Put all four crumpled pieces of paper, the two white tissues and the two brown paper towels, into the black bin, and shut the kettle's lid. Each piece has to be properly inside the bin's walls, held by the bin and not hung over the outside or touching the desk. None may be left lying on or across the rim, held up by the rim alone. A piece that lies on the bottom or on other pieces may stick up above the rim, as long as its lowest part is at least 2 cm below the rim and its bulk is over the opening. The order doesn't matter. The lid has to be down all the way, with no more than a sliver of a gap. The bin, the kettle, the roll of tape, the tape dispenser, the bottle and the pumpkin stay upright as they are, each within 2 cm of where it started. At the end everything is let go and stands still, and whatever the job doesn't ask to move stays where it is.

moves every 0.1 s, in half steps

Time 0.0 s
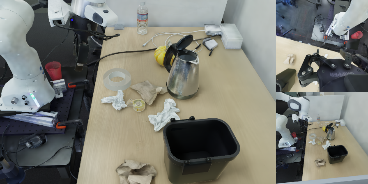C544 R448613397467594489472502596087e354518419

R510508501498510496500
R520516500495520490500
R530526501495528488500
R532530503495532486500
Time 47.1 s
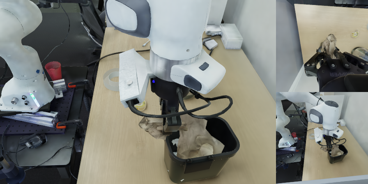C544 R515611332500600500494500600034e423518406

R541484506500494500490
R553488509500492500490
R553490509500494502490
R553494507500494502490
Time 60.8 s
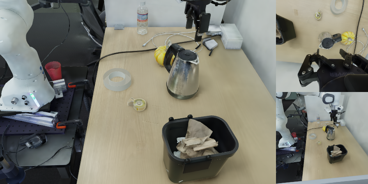C544 R546603424500600500483500599086e426517425

hold
hold
hold
hold
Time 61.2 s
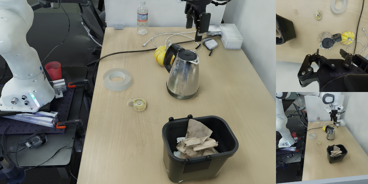C544 R546603424500600500483500599087e427517425

hold
hold
hold
hold
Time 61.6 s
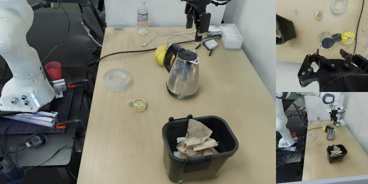C544 R546603424500600500483500599087e427517425

hold
hold
hold
hold
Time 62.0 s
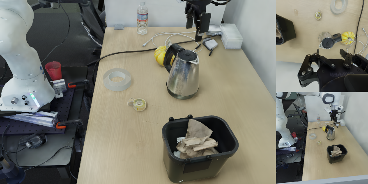C544 R546603424500600500483500599087e427517425

done
